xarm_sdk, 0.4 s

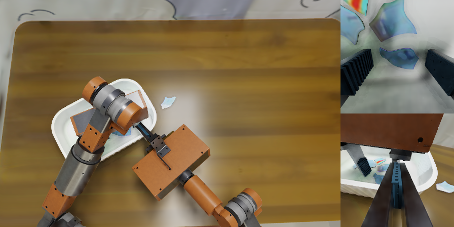R 411 96 75, 74 59 -32, 62 -78 -1, 0. L 426 159 26, 0 0 -100, 37 -93 0, 68. Camera 254 55 768, 27 -4 -96, -4 -100 3
right.set_servo_cartesian([410.7, 95.6, 75.3, -179.1, -71.2, 37.8])
right.set_gripper_position(0)
left.set_servo_cartesian([425.7, 158.9, 26.4, 179.9, 0.2, 21.5])
left.set_gripper_position(653)

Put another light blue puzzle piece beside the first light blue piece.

right.set_servo_cartesian([410.6, 95.6, 75.2, -179.1, -71.2, 37.8])
left.set_servo_cartesian([423.2, 157.7, 17.6, 180.1, 0.2, 21.4])
left.set_gripper_position(647)
